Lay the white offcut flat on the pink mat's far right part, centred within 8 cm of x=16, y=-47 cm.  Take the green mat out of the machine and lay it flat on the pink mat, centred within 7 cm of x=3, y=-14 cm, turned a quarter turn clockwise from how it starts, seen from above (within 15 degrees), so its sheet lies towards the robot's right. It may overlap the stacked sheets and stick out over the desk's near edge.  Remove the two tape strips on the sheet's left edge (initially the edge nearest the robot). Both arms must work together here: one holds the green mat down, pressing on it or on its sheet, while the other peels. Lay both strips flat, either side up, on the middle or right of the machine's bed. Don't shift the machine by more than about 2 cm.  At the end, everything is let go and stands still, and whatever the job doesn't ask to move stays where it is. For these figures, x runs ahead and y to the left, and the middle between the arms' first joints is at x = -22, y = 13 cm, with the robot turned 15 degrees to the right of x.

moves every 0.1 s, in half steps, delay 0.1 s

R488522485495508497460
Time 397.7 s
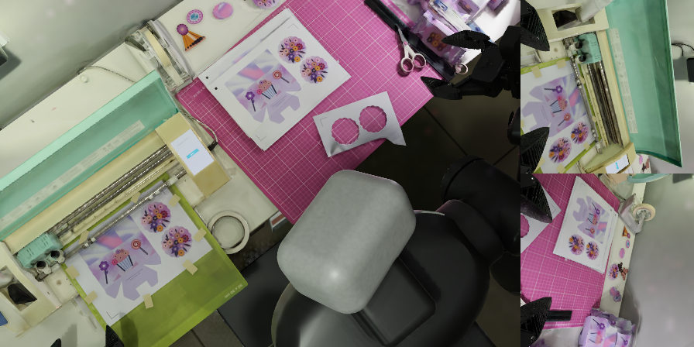C580 R586770358430558543552499586093e623751248 L413772220479558579596497527092e507750155

R478544471493516493460
R461566450487524491460
R455578441483530489463e512454421
R448584431482530488478e534440431
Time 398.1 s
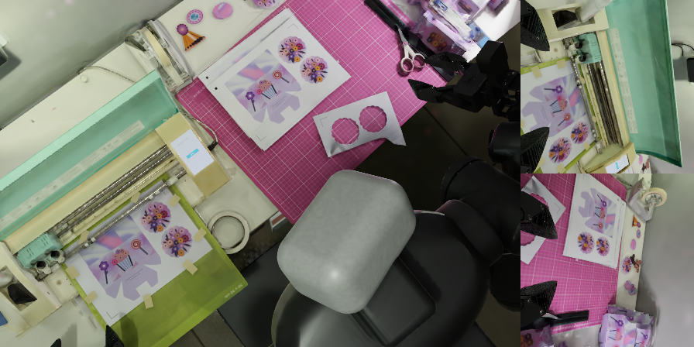C580 R581781352444565551567501574047e621748239 L413772220479558579596497527092e507750155

R449590425480526487487
R448588427480526487500
R444584429482528488500
R443582430482528488500
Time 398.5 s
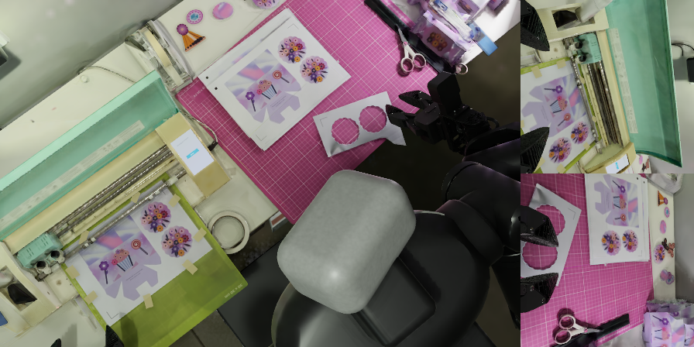C580 R573800339464577553583500556034e623742231 L413772220479558579596497527092e507750155

R445584432481530489500
R452566446486524493500
R463554458489516495500e492512509
R480528479494508498500
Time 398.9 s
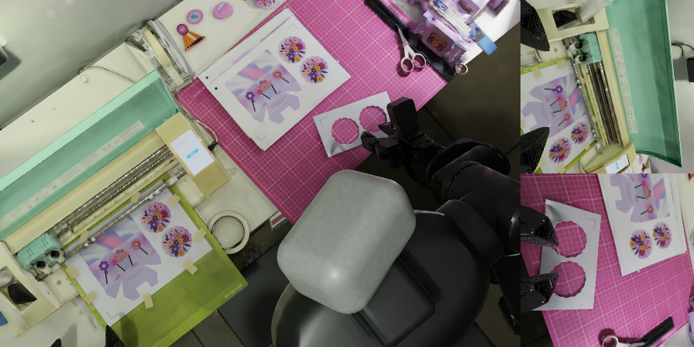C580 R566812329478584550591499542034e621744230 L413772220479558579596497527092e507750155

R490510493
hold
hold
hold
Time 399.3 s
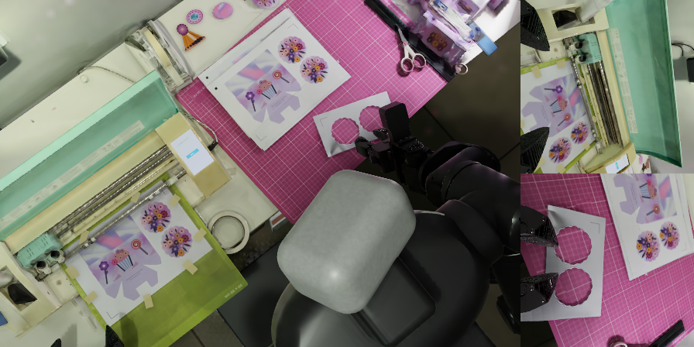C580 R564815327479585549592499540034e620745232 L413772220479558579596497527092e507750155

hold
R499520519
R498540539
R495550550
R494550552e520522564
R495536533e531508554
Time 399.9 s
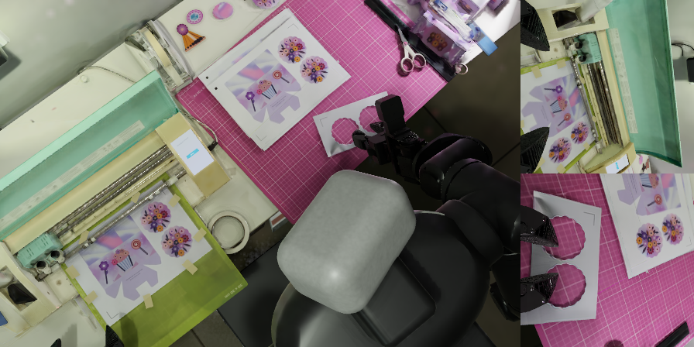C580 R563824335479585549592500539034e620749238 L413772220479558579596497527092e507750155

R502524516
R498518503
R498518503
R498510503e521494519
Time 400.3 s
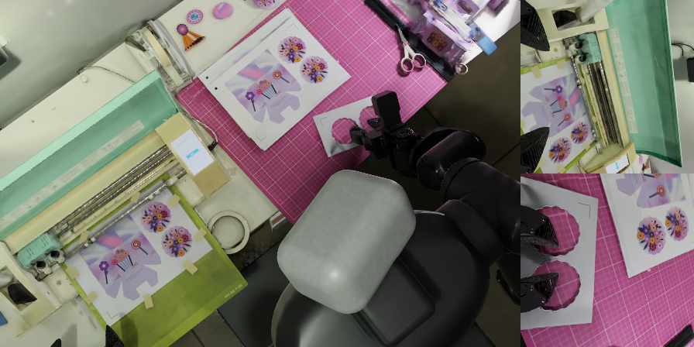C580 R563828337480585549592500539034e624749244 L413772220479558579596497527092e507750155

R499504502e522494517
hold
R499502497
hold
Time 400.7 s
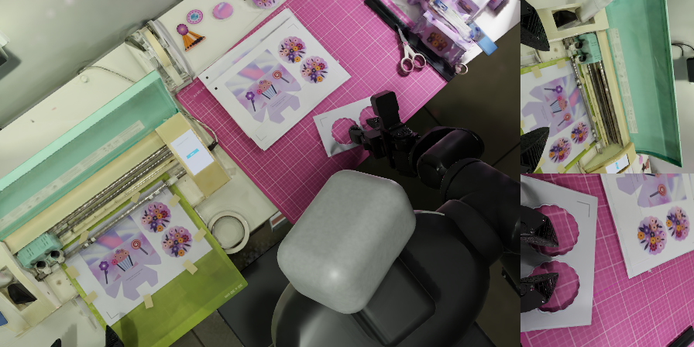C580 R563829338479585549592499540034e626749246 L413772220479558579596497527092e507750155

hold
R500500500500498500467
R500500500500498500467
R500500500500500500476
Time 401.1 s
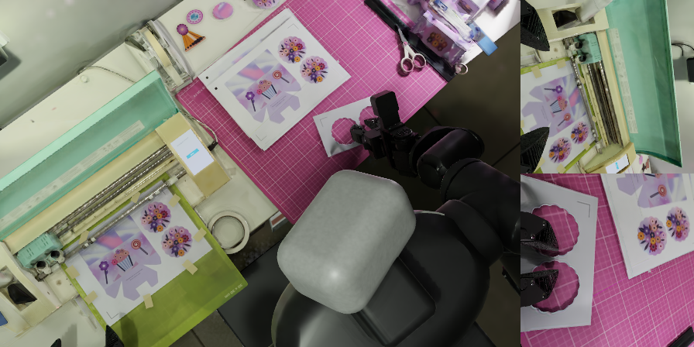C580 R563829338479585549592499540005e626749246 L413772220479558579596497527092e507750155

R500500500500500500495
hold
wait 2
R499484497
R499466497
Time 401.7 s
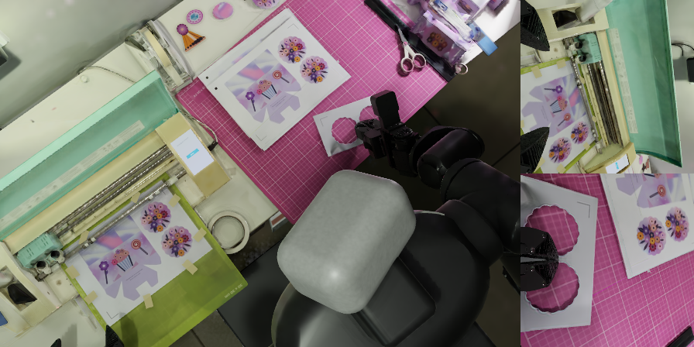C580 R563828337479585548591500541000e626748246 L413772220479558579596497527092e507750155

R499456504
R502458508e519492515
R501474506e520490516
R506490506
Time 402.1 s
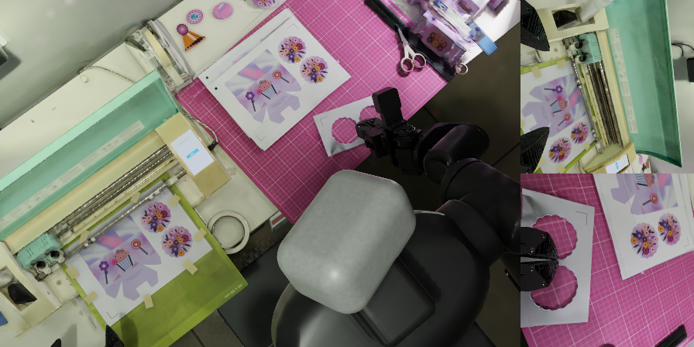C580 R563821337479585548591500540000e627748247 L413772220479558579596497527092e507750155

hold
R499496504
R499496504
R501498503
R501498503
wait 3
R502520501500500500533
R502538504500502500533
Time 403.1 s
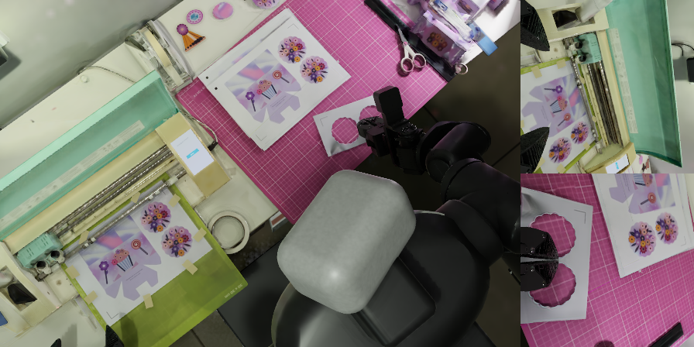C580 R563821339479584550592499540005e629747248 L413772220479558579596497527092e507750155

R501540496498500499528
R499528494498500499511e517494518
R497520498e520492523
R499524497
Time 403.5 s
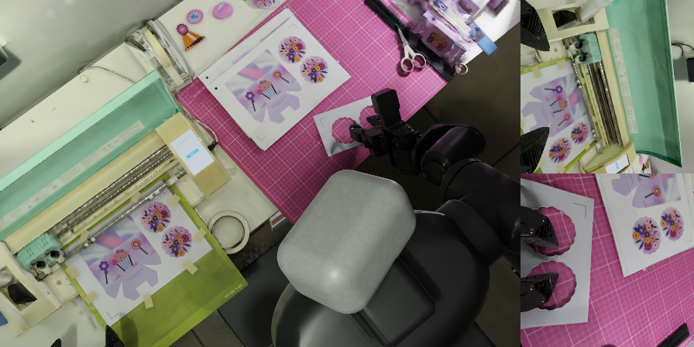C580 R563827339480584550592499539033e630747250 L413772220479558579596497527092e507750155

R499516494
R499506497
hold
hold
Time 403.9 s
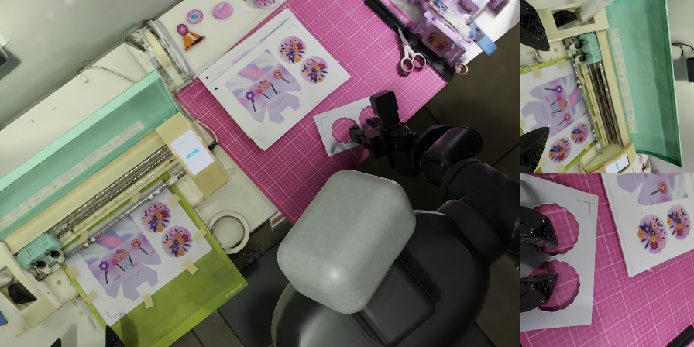C580 R563829338480585549592499539033e631747251 L413772220479558579596497527092e507750155

R498500499499500502467
R498500499499500502467
R499502497500500500476
R501502498500500500495
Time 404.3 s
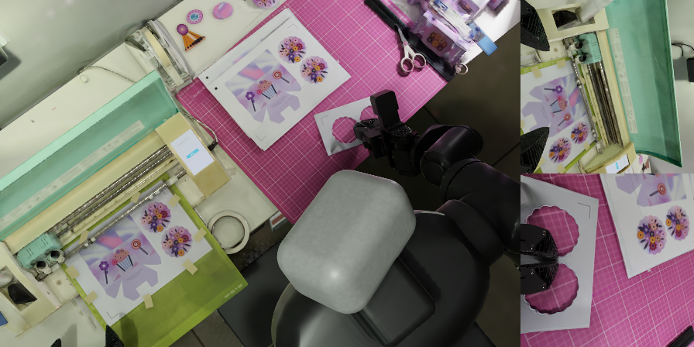C580 R563829338480585549592499540005e631746251 L413772220479558579596497527092e507750155

hold
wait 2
R501484498
R500468500
R499456504
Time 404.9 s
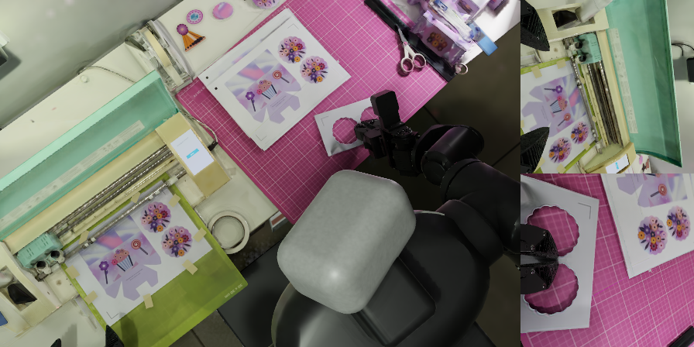C580 R563826338480585548592499540005e631746251 L413772220479558579596497527092e507750155

R499456504
R499474504e512494508
R498490503e511494509
hold
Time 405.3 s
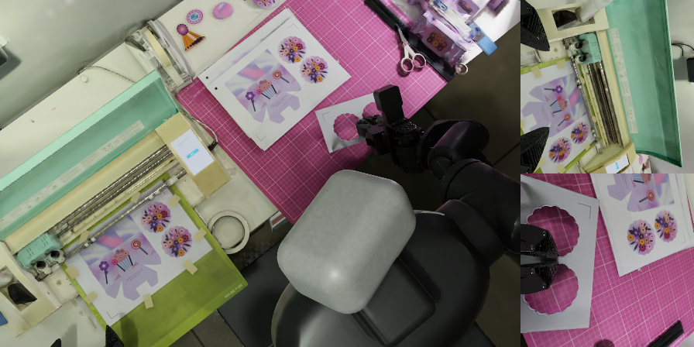C580 R563821338479585549592500539005e632746251 L413772220479558579596497527092e507750155

hold
hold
hold
R499486531500510500497 L525510495500504514460
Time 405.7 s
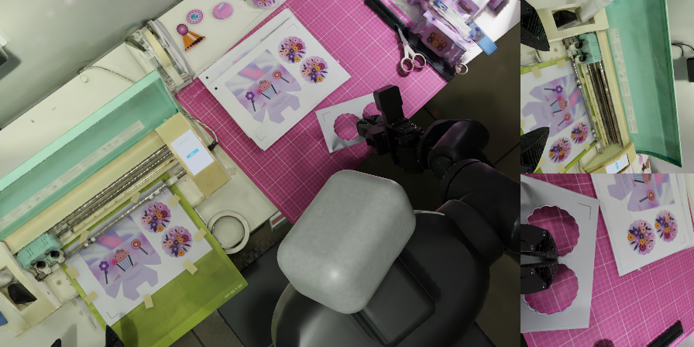C580 R563821338480585549592499540005e630747253 L413772220479558579596497527092e511748153

R496474560500522500497 L547522491499508531460
R490472604503538502497 L578540480501508542460e631368419
R488482622503548502497e401568566 L596548475499512548473e605312387
R485488627502552504497e401556583 L616560467497512548488e571320408
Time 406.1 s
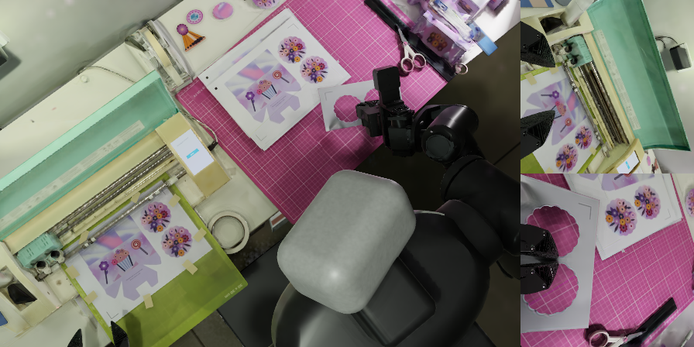C580 R564818354493585552599498516005e617756260 L422775218467549580594528522049e525735147

R483492626501550503497 L628562470499514552495e546366446
R479496621501550503497 L632564475498516554500e528418476
R480494624502552504497e407514596 L632564480498516554500e516460491
R482494620502550504497e419500602 L620566489498512549500
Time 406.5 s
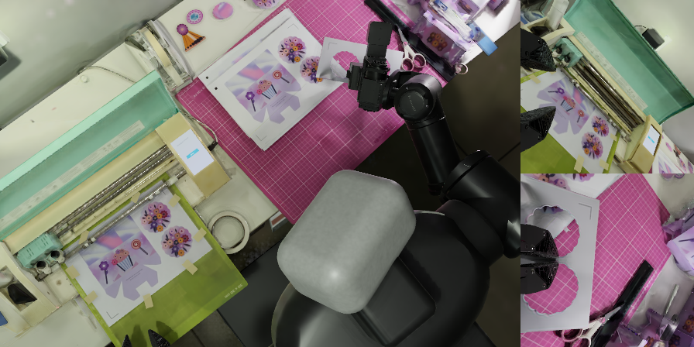C580 R562818379513585551598499478005e597763277 L444785214457535583575565512045e533716138

R484496621502548501497 L605562498498508549500
R482512613502546501497 L600564512497506551500e502504504
R478526601501542503497 L603562523496504553500e501508506
R482542555499522502497e463474566 L606568540494502549500
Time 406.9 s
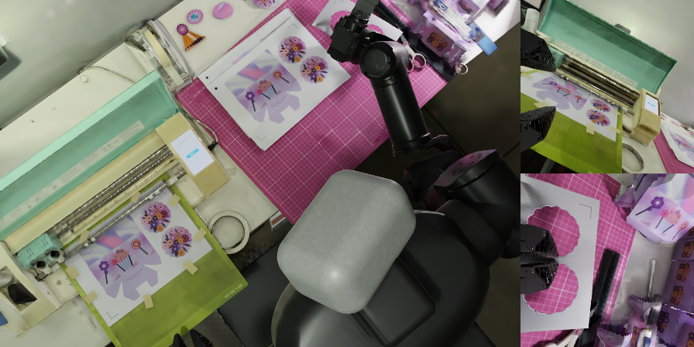C580 R561821401530584545584499446005e583760294 L464797215450519585544590506045e535718140

R486548517e502486533 L602570552495498543500
R500540500 L592568560497496541500e496562531
R499528497 L596572562495496540500e486576539
R499510502 L583560556495498533500
